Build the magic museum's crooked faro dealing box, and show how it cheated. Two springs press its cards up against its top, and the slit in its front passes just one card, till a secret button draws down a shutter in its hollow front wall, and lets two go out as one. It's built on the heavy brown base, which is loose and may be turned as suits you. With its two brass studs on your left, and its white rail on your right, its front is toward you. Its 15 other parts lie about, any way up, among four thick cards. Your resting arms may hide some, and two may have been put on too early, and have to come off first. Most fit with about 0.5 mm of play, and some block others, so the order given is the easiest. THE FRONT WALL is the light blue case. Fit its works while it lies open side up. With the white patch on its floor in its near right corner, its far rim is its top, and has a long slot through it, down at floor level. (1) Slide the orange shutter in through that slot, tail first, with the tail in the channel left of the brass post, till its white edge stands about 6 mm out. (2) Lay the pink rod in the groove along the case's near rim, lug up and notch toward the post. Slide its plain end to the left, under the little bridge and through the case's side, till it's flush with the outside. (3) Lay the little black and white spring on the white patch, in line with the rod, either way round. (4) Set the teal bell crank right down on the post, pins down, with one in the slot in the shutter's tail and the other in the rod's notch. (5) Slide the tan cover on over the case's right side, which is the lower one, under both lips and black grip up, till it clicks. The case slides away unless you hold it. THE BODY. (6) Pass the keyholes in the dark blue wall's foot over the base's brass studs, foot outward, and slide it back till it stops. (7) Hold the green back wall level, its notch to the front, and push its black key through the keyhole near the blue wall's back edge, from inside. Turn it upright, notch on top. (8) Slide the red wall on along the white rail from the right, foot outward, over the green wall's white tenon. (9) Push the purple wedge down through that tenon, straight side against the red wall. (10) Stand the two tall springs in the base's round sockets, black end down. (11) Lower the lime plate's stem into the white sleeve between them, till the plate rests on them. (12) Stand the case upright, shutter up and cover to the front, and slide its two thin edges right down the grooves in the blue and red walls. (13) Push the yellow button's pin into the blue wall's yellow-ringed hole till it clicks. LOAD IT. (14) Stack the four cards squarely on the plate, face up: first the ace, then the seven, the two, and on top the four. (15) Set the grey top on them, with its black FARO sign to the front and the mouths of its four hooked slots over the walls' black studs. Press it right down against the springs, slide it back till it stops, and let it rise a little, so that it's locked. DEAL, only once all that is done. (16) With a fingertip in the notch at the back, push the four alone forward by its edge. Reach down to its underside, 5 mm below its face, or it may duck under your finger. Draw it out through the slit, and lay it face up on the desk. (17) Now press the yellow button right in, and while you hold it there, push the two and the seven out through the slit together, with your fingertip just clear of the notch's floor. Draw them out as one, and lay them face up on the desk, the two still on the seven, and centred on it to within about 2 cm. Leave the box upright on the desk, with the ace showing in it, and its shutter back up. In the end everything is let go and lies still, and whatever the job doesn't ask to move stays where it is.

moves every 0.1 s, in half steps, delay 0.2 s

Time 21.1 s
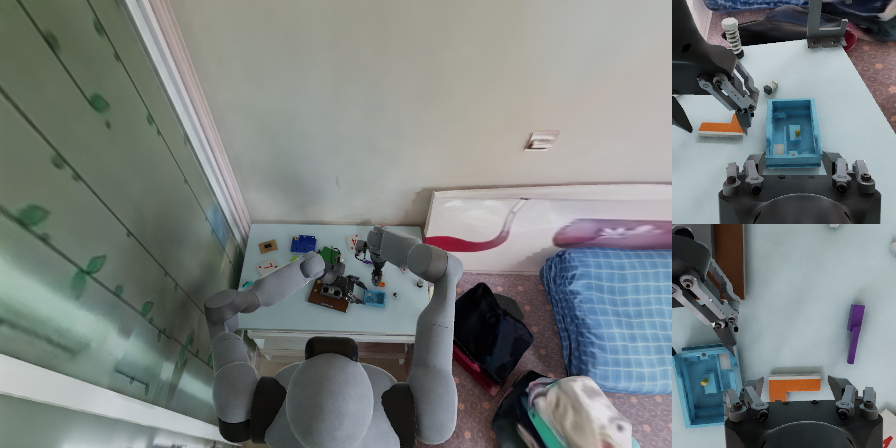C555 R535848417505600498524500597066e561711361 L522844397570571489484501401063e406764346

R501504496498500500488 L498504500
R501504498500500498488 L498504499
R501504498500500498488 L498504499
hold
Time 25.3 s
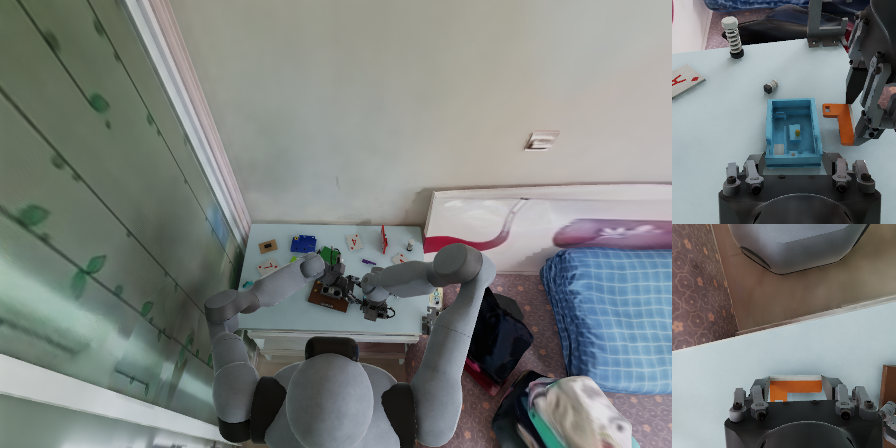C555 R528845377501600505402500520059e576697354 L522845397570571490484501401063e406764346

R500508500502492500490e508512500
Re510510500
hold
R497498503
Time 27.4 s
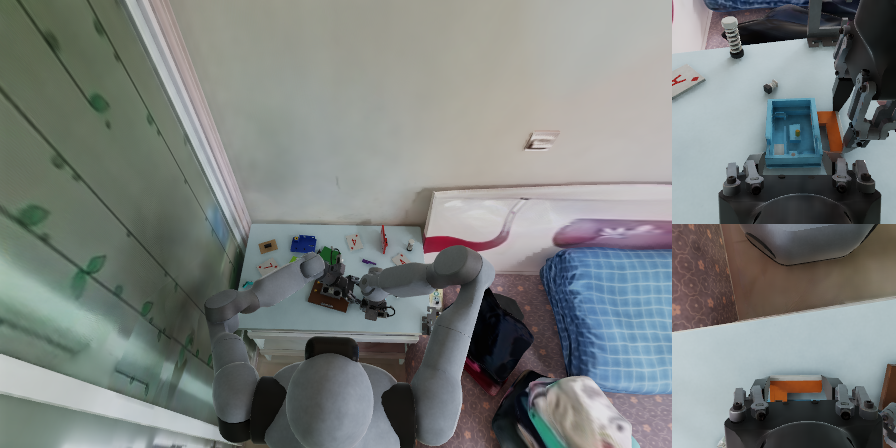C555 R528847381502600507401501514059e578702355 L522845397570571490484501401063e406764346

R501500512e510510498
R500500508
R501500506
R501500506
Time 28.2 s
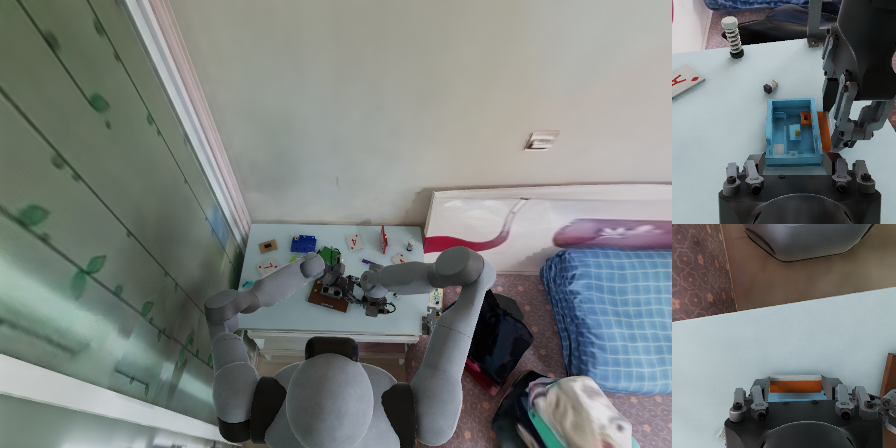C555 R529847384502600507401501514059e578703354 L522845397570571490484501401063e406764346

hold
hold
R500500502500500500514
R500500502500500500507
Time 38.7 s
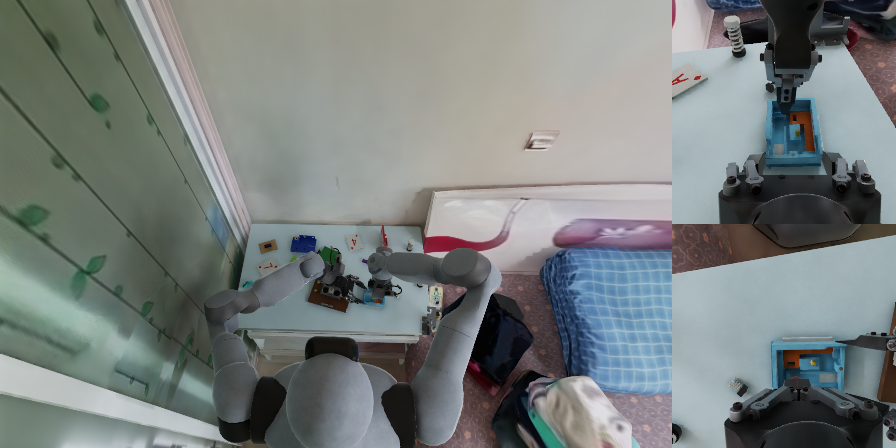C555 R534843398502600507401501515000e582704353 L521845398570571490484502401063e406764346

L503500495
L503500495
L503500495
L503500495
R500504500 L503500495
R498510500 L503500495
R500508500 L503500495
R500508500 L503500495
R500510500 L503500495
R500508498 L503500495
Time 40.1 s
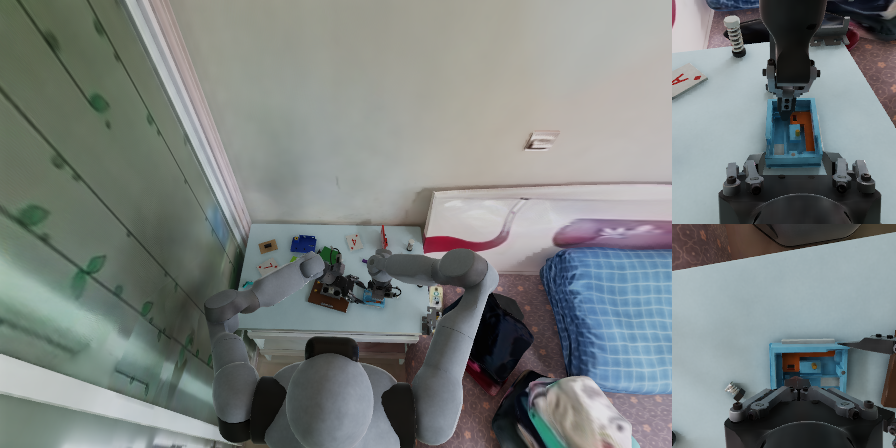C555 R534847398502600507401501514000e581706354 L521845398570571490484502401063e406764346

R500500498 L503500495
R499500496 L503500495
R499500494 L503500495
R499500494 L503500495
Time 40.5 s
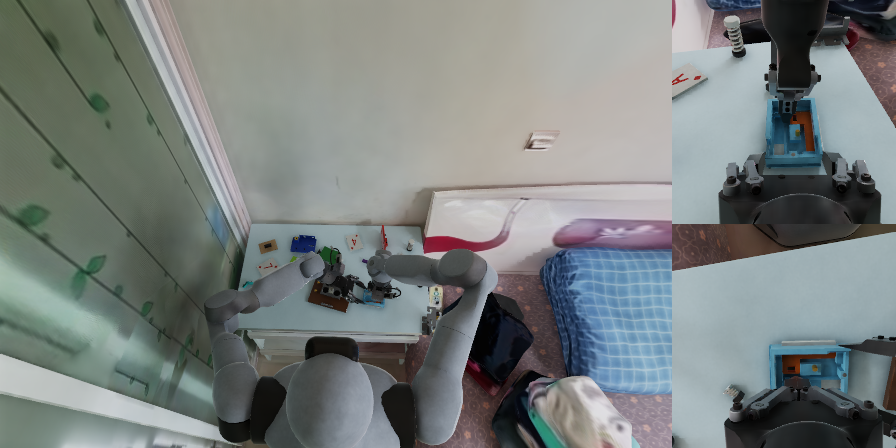C555 R534847397502600507401501514000e581707354 L521845398570571490484502401063e406764346

R501500496 L503500495
L503500495
L503500495
L503500495
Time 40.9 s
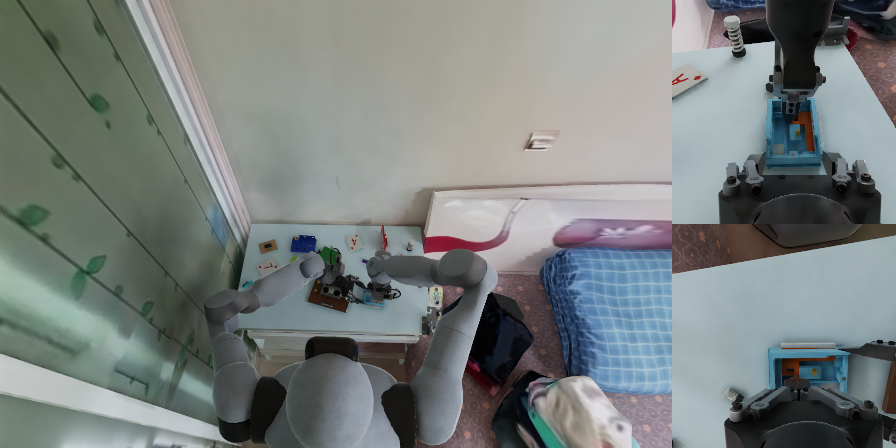C555 R534848396502600507401501514000e581706354 L521845398570571490484502401063e406764346

L503500495
L503500495
L503500495
L503500495
L503500495
R500478502 L503500495500502498514
R500456502 L503500495500502498513
R507450504502490500500 L494488499500500498510
R515456505502480501500 L485468508
R521478501500476502528 L473448517497496505500
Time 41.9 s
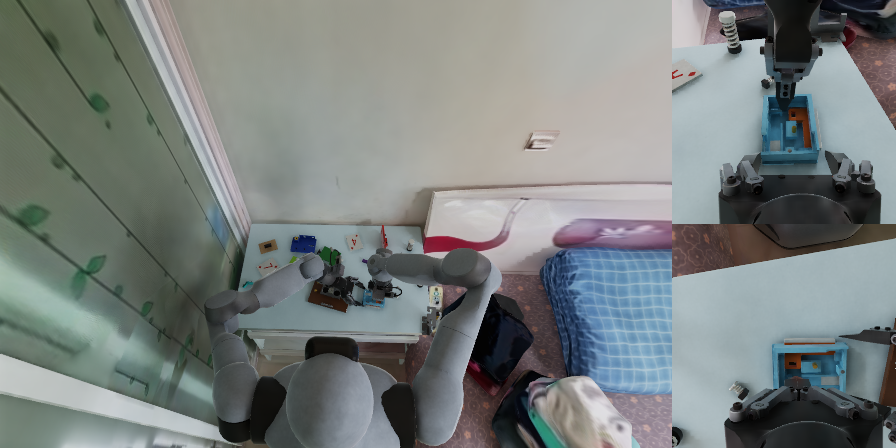C555 R535841397502600508401501511000e583703352 L520846396569571489484500401074e405763346

R523496503502474501528 L468434522493494512500
R516504500500480500522e524508488 L478436522496496509500
R520504499500478500506e526508488 L468448520493494514460
R519504502503470503500 L452456514487490522460
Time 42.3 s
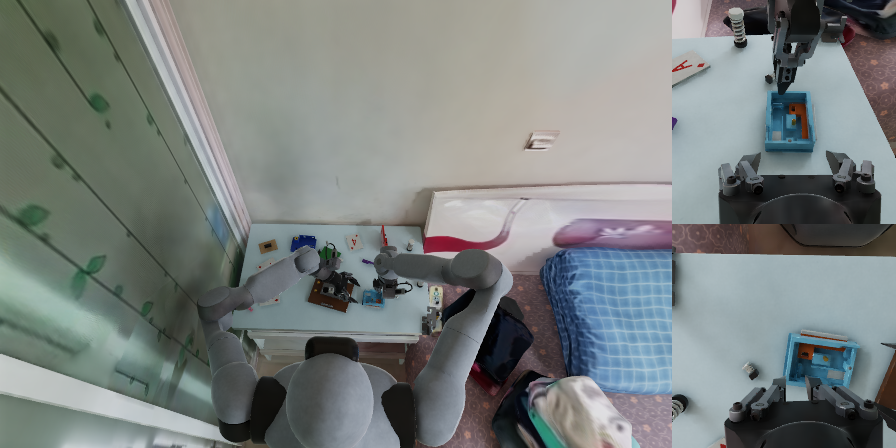C555 R539838398500600509400501494027e587700349 L513837399564576488488495401074e402758347

R516504496500482502500 L469464518493492514465
R516502498500482500500 L464474513495492514484
R517502504502472501500 L444484505489490521494
R519502502500482500500 L456482513494492516500
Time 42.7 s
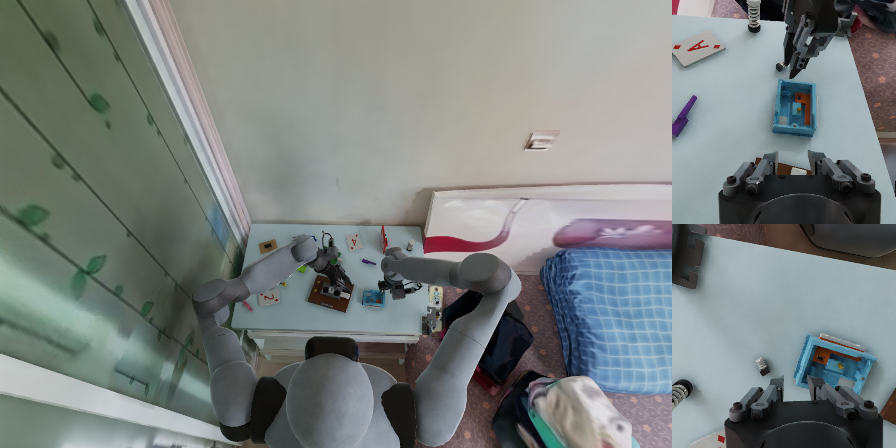C555 R542839398497599511403500476028e591700347 L504832400554583485496485401030e400751350

R518504500500484500500e497488497 L456486513495492515500
R517502504502476501500e497484497 L437494505491490521500
R521502503502478500500 L445490509494490518500e495454512
R519502502500480500500 L447492509494490518500e497416521
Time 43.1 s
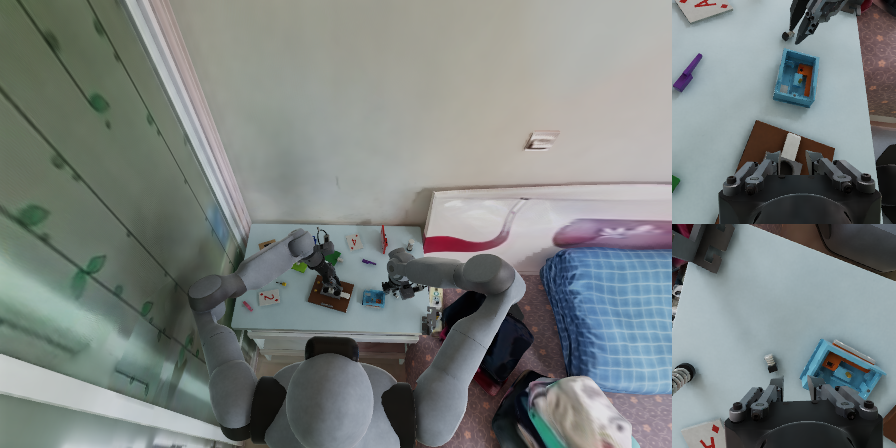C555 R546839399494599511408499460028e593699345 L491831400542589482506477403029e398744351

R521502503500478502500 L433494506493490522500
R522502505502480501500e488480501 L429496511495492524500
R519502504502482500500e479476505 L430496507497492521500
R517500504501482498500 L431496502495490522500
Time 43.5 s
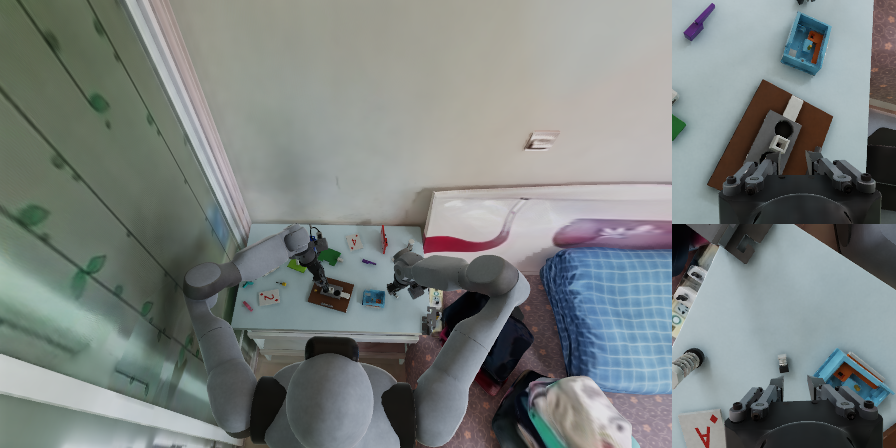C555 R549840399491599511416498446028e594697344 L479830400531593479517473405029e399728355

R515502505502484500500 L426496501495490524500e532406513
R509502502500490500500 L427496503497492523500
R504500501e481486507 L422496502499492523500
Re476484510 L428496499499490521500e536430504
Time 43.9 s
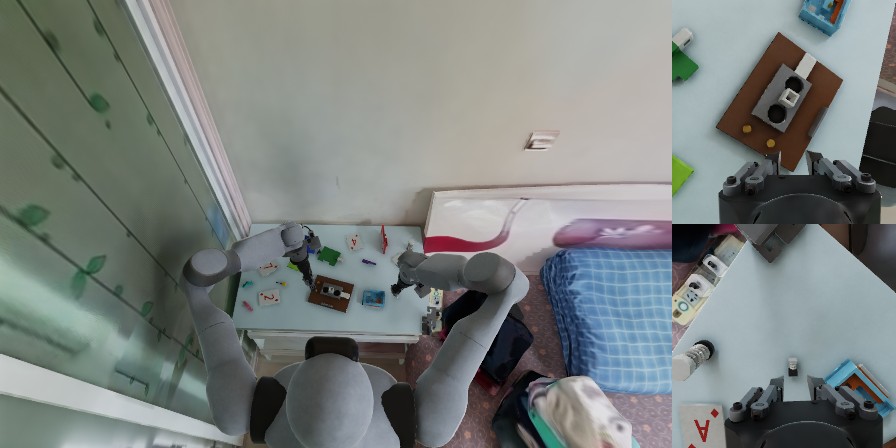C555 R552840399490599511423499437028e592695345 L464831399518595476529472409029e403712357

L455494501499494513500
L451494501501496514500
L442496497500492516500
L433494495498490519500e542450502
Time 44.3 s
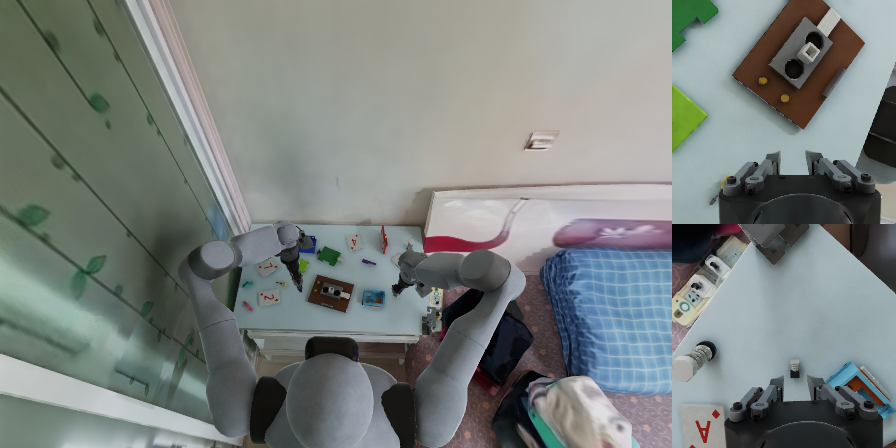C555 R552840399490599511423499437028e589693346 L452831398508597476539474411029e409701357

Re481488507 L457494500499494513500e542460504
Re479486507 L452496499501496514500
L441498496500492518500
L432498492498490519500e539470501
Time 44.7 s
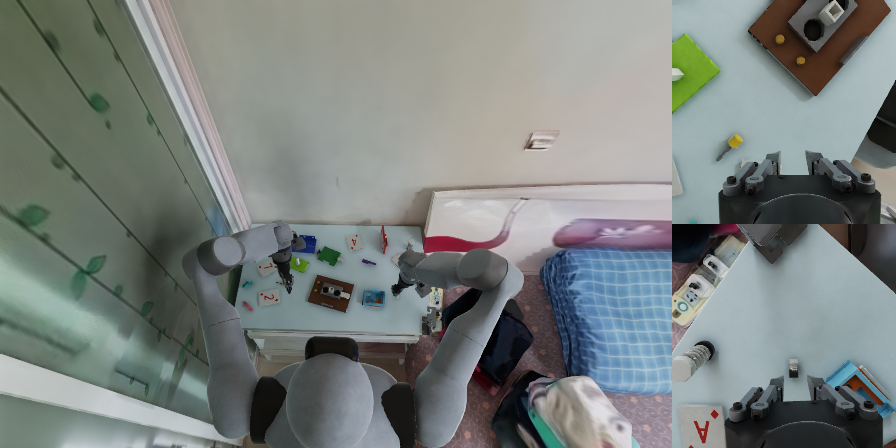C555 R552840399491599511423499437028e588692346 L439831396497597474548479415029e415694358

L456496498501496512500
L454498499501496512500
L446502490500492516500e533486502
Re483490506 L432506490501490520500e547486505
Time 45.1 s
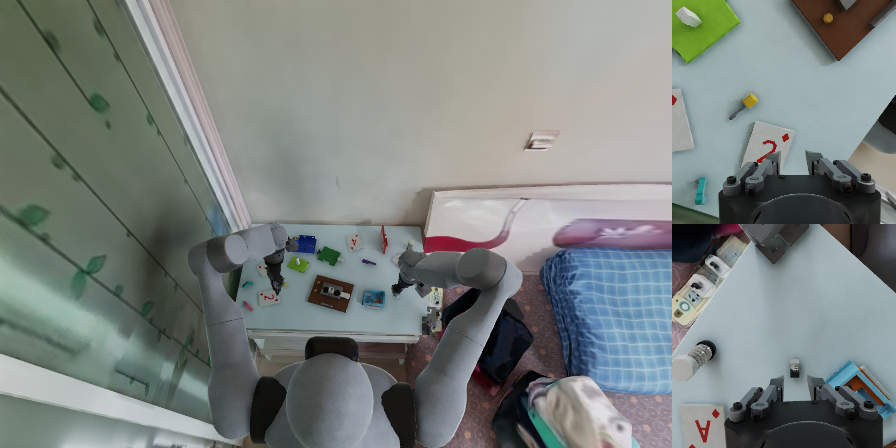C555 R552840399490599511423499437028e587692346 L429831395489596473554483418029e420692358

Re483490506 L456502496501496512500
L456508496501494512500
L453514493502492516500e532504507
L448518490502494516500e535508508
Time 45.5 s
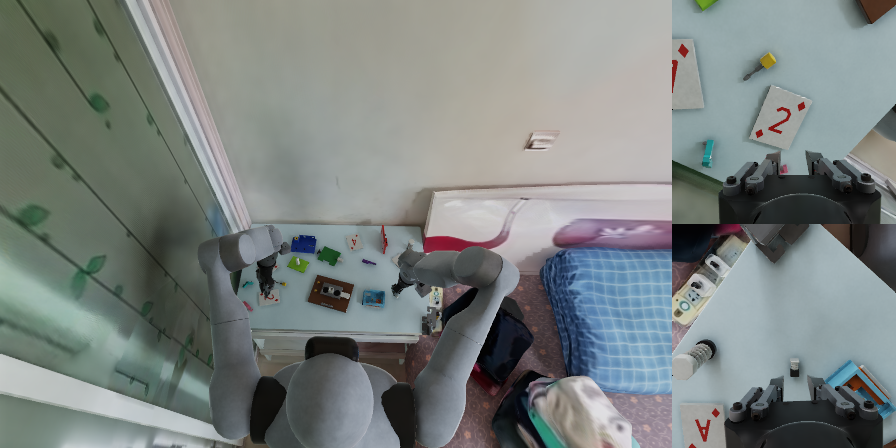C555 R552840400491599511423499437028e585691347 L416833392479593471562490422029e426691359

L457514492501496512500
L478508495499498506500
L487508497501498504500
L487510499501498506500
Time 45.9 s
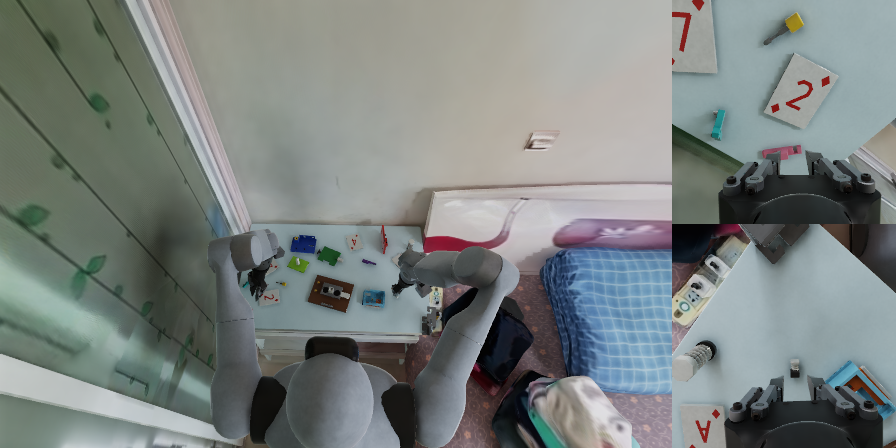C555 R552840399490599511423499437028e585691347 L408835390473592470565495424029e429692360

L485512495501498506500
L489510498501498504500
Re490494502 L489508498
Re488494503 L494508501500500502500
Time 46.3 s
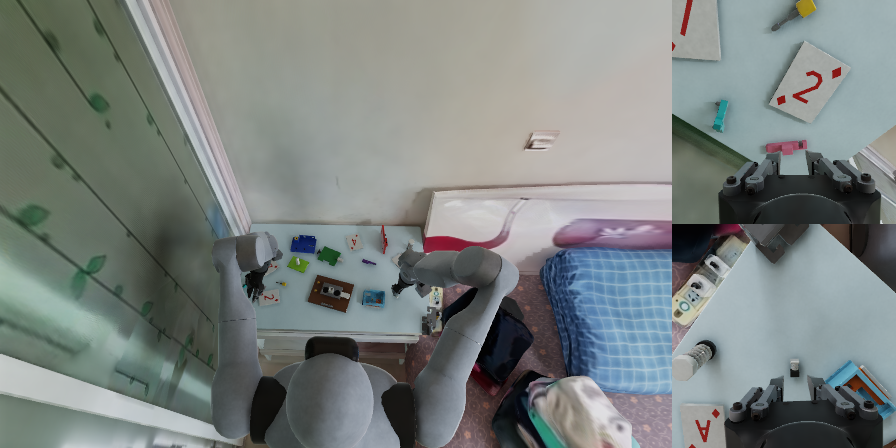C555 R552840400490599511423499437028e585690347 L405837389470591470567498426029e431694361

L496506501503500503500
L494506501
L496506499500498502500
L499504502
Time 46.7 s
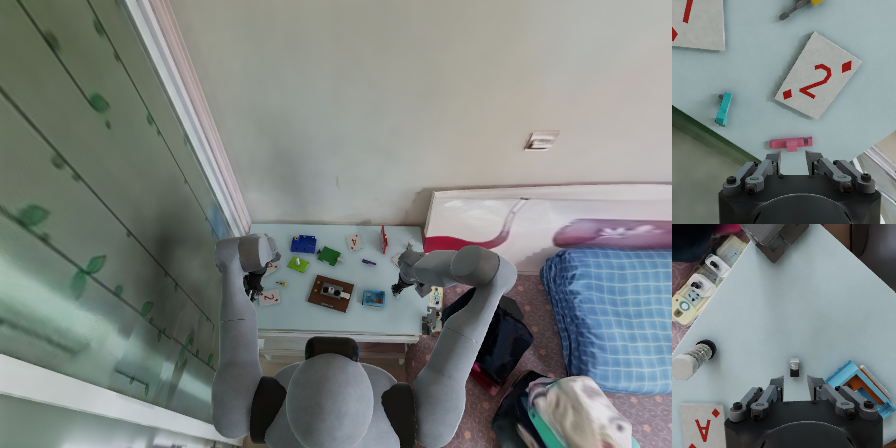C555 R552840400490599511423499437028e584690347 L403838388468590470567500426029e432695362

L503502503
L505500505
L505500505
L505500505
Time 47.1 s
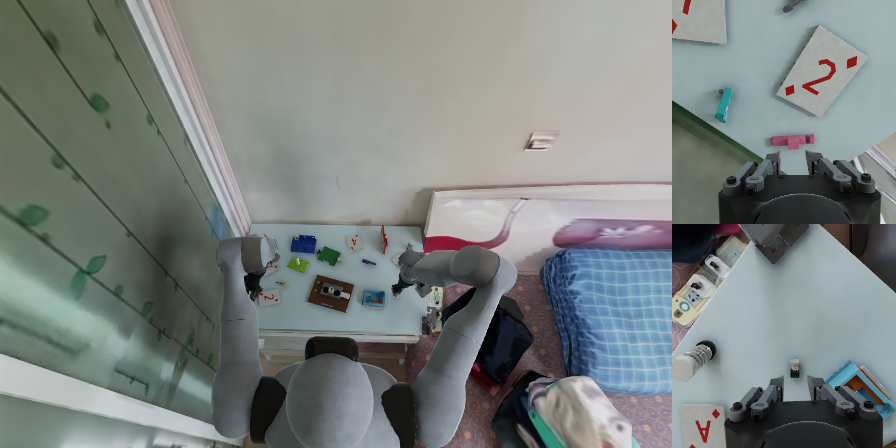C555 R552840400490599511423499437028e584690347 L402839388467590470568501427029e432696362

L507500502
L507500502
L505500503
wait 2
R500504500 L500504500500498500500
R500510500 L500510500500496500500
R500514500 L497512497500494500500
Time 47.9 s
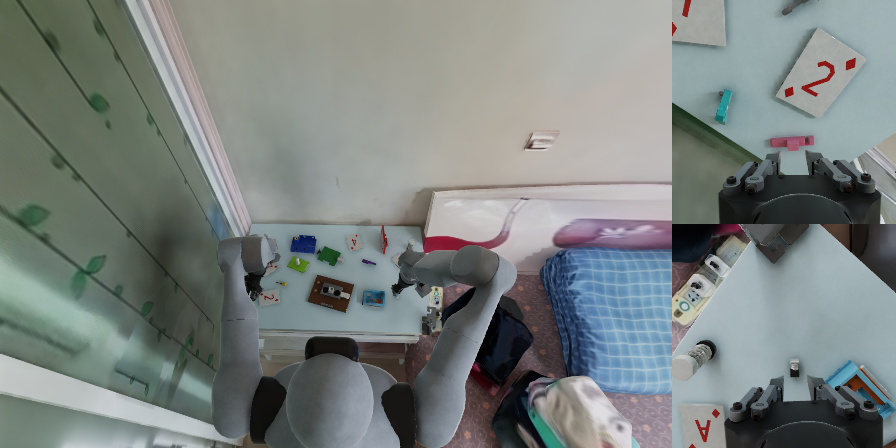C555 R552840400490599511423499437028e583690348 L403839388468590470569500427029e433696362

R500516500 L495512495
R498514500 L493512496498496500500
R498514500 L493512496498494500500
R498514500 L493512496
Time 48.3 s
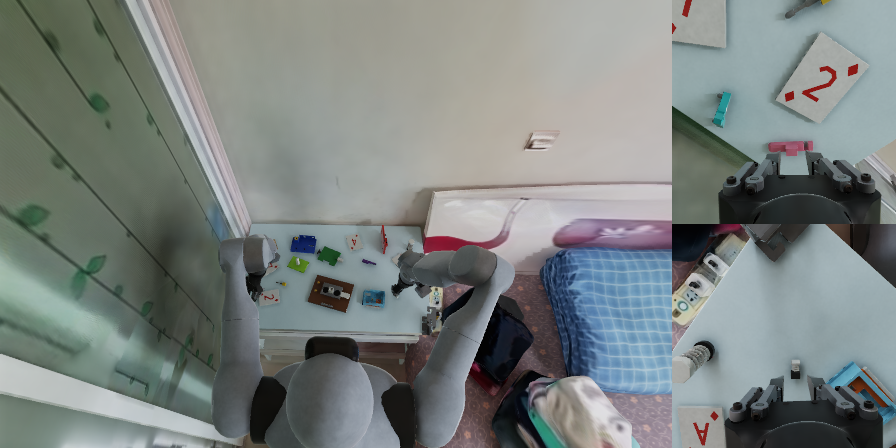C555 R552843400490599511423499437028e583692349 L403841388469590469571500430029e433698363

R500514500 L493512496
R498514500 L492512494
R498514500 L492512494
R498514500 L492512494
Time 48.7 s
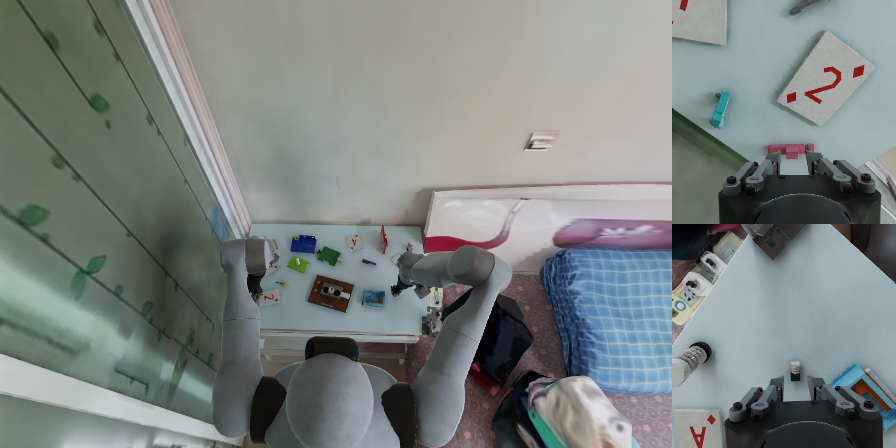C555 R551845400490599511423499437028e583693350 L402843387470590468572500431029e433700363

R500508500500500500472 L493508496500500500472
R500504500500500500472 L495504497500500500472
R500502500502500500483 L495502497500500502483
R500502500500500500490 L497500497500500502488
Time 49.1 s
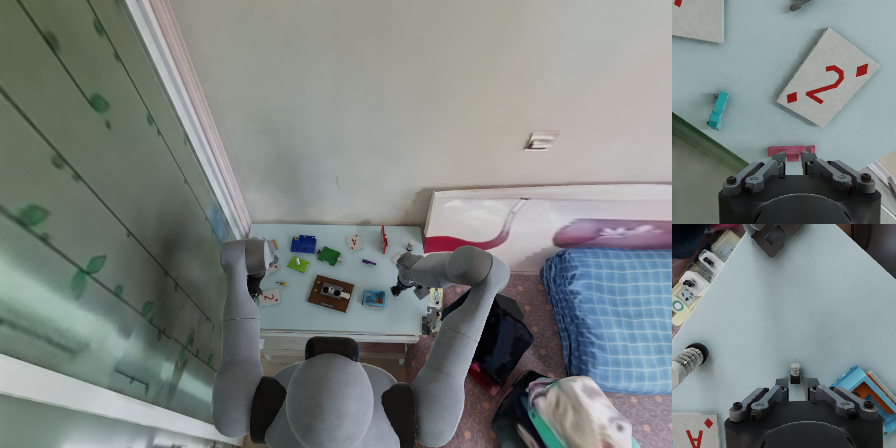C555 R551846400490599511423499437011e582695350 L401845387470590468572500431013e433701363

R499502496500500500490 L497500497498500500488
R502502500500502500490 L499502496498500500488
hold
hold
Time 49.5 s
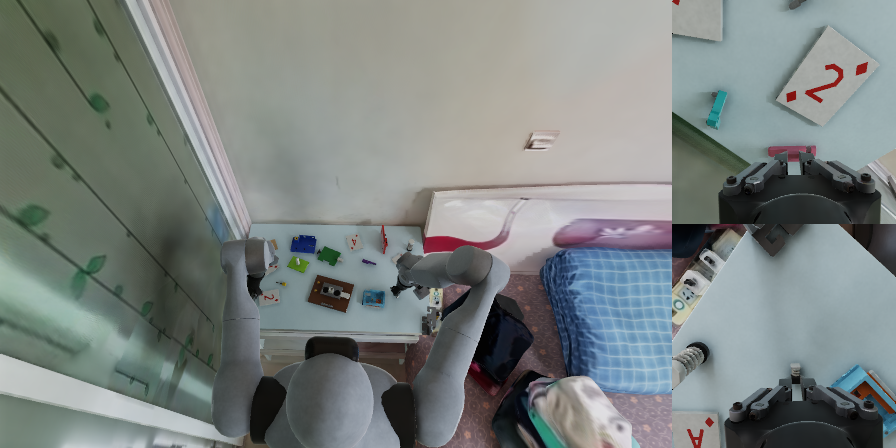C555 R551846400490599511423500437011e582695350 L401845387470590468572500431013e433701363

hold
hold
R502480500500496500490 L504474499500504498490
R504458499498492500490 L510446500499508496490
R512460505499480502490 L531434509502520489490e487432479
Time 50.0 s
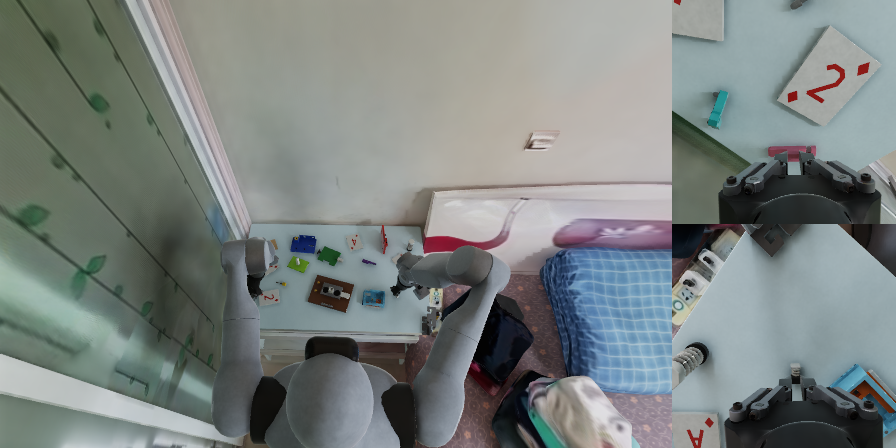C555 R551846399490599510423499436011e583694350 L401844386469590468571499430013e433698363

R518474508499470502490 L548442511501530485490e486432475
R524486507498470500490 L567458505498534482490
R521484511499468502490 L569468506498536484490
R521486509497466503490 L571478506501536485490
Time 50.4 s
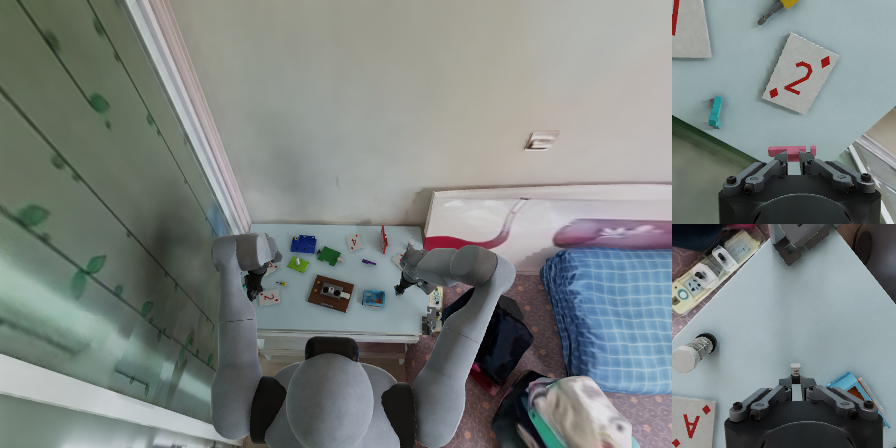C555 R554840399487599505436495423011e583690348 L408833388471592474556494417013e432688359

R523486509498468500490 L574484507501536485490e493472487
R521486509498468500490e500500500 L576488507499536486490e487482489
R520486507497466503490e502502500 L582492507499534486490
R521488509497468505490 L580494508501536487490
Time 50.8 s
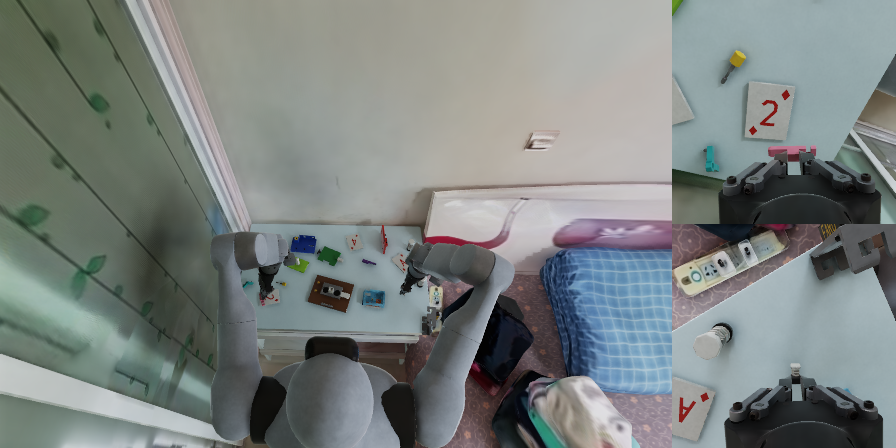C555 R557838398484599498458491410011e582690348 L422830389474594480531489405013e434683357

R524490507497468503490 L578494508501538487490e493492496
R520490506498470500490 L576494509501538487490e481498496
R516490506498474500490 L582496507501536487490
R507494504498486500490 L581496505502536489490
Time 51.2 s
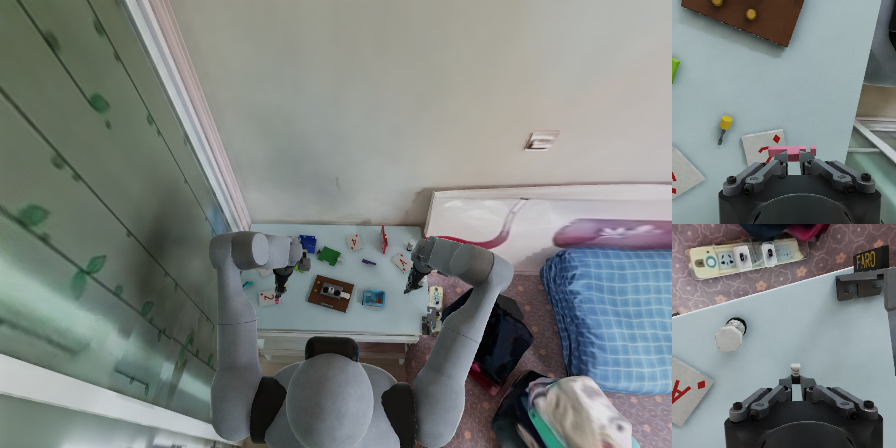C555 R561836399483598491481488403011e582691349 L437830391477597488503488401013e434681356

R504498507 L578496508502538491490e490506502
L577494510502538493490e479514505
L583498503502536489490
L581498503502538491490
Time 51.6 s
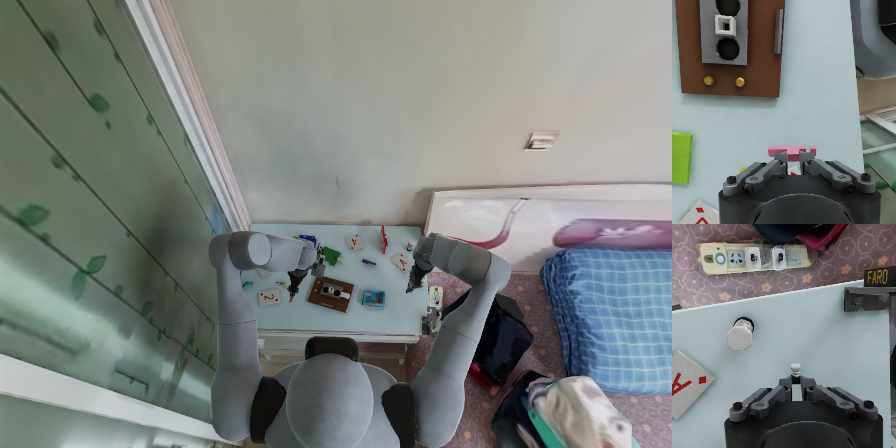C555 R562836399483598489486487402011e581691349 L452830393480598495475490404013e434682357

L576498507502538493490e498518507
L578496508502538493490e484526510
L581498503502536491490
L582496507504538493490
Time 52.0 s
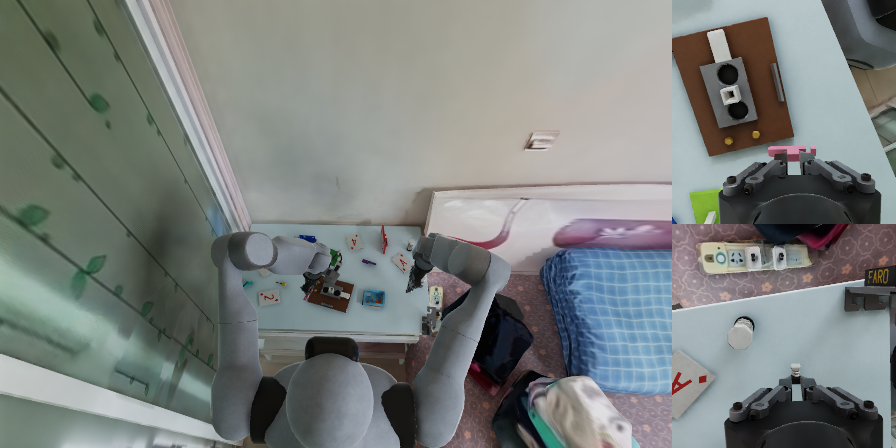C555 R562836399483598489486487402011e581691349 L467830394484599501448493415013e435685358

L576496509505538495490e502524510
L576496509505538497490e493534514
L579498506503536495490
L581496505503538495490
